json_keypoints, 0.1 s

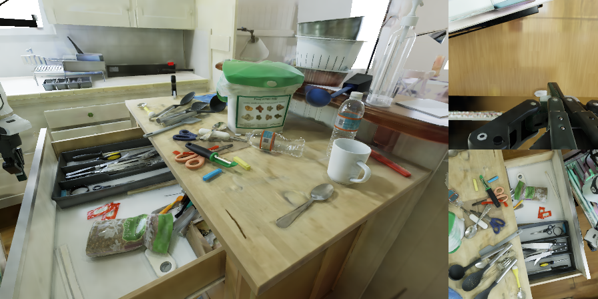R 181 249 -121, -1 -2 -100, 27 96 -2, 0. Camera 186 -630 330, 66 59 -47, 68 -73 4
{"arm": {"points": [181.6, 250.8, -1.1, 177.9, 239.0, -120.9, 183.3, 258.3, -121.3]}}

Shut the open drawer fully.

{"arm": {"points": [193.5, 251.2, -4.8, 190.9, 241.2, -124.8, 196.4, 260.7, -124.8]}}
